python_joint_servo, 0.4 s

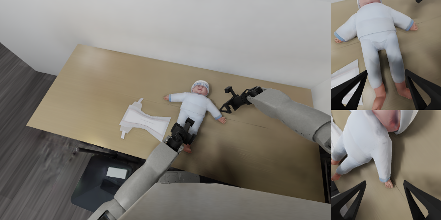R joints -39 -48 74 62 -48 -33 36, 560 -319 123, 8 43 -90, 62 -73 -29, 89. L joints -9 13 -38 -91 8 36 -4, 402 -59 123, 52 -38 -76, -58 -82 1, 89. Torso joints -65. Base. Head 0 66. Camera 161 61 976, 40 0 -92, 1 -100 0
right.servo_j([-0.676, -0.834, 1.284, 1.077, -0.833, -0.571, 0.636])
right.gripper.move(0.089)
left.servo_j([-0.160, 0.224, -0.668, -1.595, 0.132, 0.630, -0.071])
left.gripper.move(0.089)
torso.move(-0.065)
base.move(0.000, 0.000, 0.000)
head.move(0.000, 1.153)

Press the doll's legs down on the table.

right.servo_j([-0.672, -0.804, 1.289, 1.036, -0.823, -0.543, 0.636])
right.gripper.move(0.090)
left.servo_j([-0.155, 0.219, -0.669, -1.552, 0.127, 0.582, -0.072])
base.move(0.000, 0.000, 0.001)
